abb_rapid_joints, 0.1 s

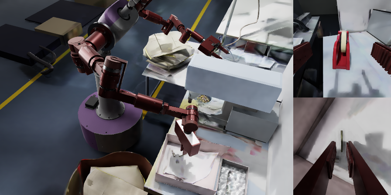R joints 48 55 -29 -51 111 76 -31, 741 -510 47, -1 0 -100, 68 -74 -1, 15. L joints 1 52 -25 -105 1 48 -64, 800 250 167, 91 -27 -30, -29 -96 -1, 92. Base. Camera 816 -1210 1058, -27 68 -69, 93 37 0
T_ROB_R: MoveAbsJ [47.9,54.8,-28.7,-51.1,110.9,76.0,-30.9], vmax, fine, tool0;
T_ROB_R: g_MoveTo 15.0;
T_ROB_L: MoveAbsJ [0.8,52.4,-25.3,-105.2,0.7,47.7,-64.2], vmax, fine, tool0;
T_ROB_L: g_MoveTo 91.6;
Set_base [0.0,0.0,0.0];

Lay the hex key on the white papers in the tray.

T_ROB_R: MoveAbsJ [53.5,50.6,-28.8,-57.5,111.4,76.1,-26.2], vmax, fine, tool0;
T_ROB_R: g_MoveTo 14.2;
T_ROB_L: g_MoveTo 92.0;
Set_base [0.1,0.0,0.3];
